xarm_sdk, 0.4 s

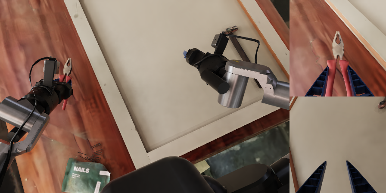R 444 -341 96, 70 0 -72, -52 -69 -51, 46. L 541 131 63, 58 -31 -75, -49 -87 -2, 39. Camera 157 -40 912, 24 -10 -96, -38 -92 0
right.set_servo_cartesian([443.9, -341.2, 95.5, -144.8, -28.8, -55.9])
right.set_gripper_position(383)
left.set_servo_cartesian([540.8, 131.3, 63.4, -178.4, -41.3, -30.2])
left.set_gripper_position(331)

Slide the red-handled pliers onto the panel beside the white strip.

right.set_servo_cartesian([449.8, -248.6, 119.6, -158.4, -13.5, -51.4])
right.set_gripper_position(431)
left.set_servo_cartesian([484.7, 28.2, 78.2, -176.6, -42.0, -41.6])
left.set_gripper_position(0)
